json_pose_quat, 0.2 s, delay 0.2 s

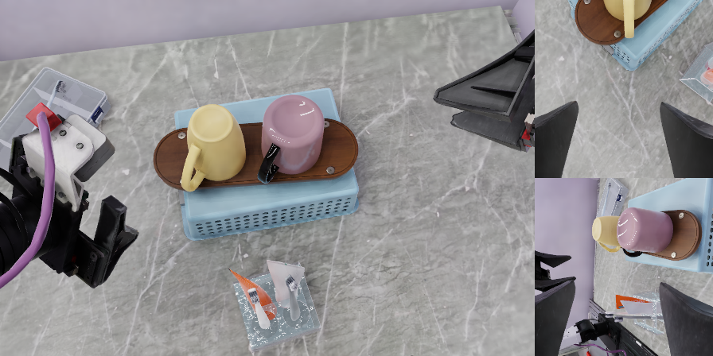R 370 -228 313, 66 65 -37, 7 -55 -83, 80. L 322 173 250, 55 -53 -64, -69 -72 0, 79. Camera 134 15 743, 38 -6 -92, -14 -99 0
{"right": {"position": [0.370, -0.228, 0.313], "rotation": [0.455, -0.816, 0.139, -0.328], "gripper": 0.080}, "left": {"position": [0.322, 0.173, 0.250], "rotation": [0.159, 0.841, -0.338, 0.391], "gripper": 0.079}}

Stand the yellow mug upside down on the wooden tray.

{"done": true}
